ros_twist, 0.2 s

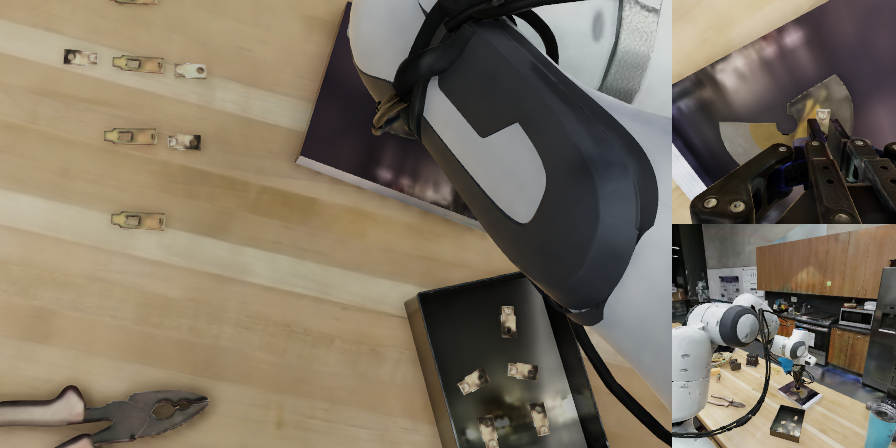R 598 -69 35, 1 2 -100, 73 68 2, 11. Camera 297 206 695, 27 -27 -92, -7 -96 26

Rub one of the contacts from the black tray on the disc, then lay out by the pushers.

twist: {linear: {x: 0.002, y: 0.009, z: -0.003}, angular: {x: -0.01, y: 0.01, z: 0.58}}
gripper: {position: 0.000}
